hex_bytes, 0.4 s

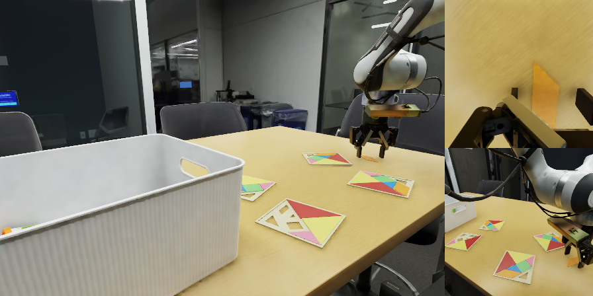R 492 260 844, -1 100 0, -99 -1 12, 68. Camera 273, 0 26 97, 100 2 0

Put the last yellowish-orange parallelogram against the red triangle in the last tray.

7FE7FD8088008008003B1
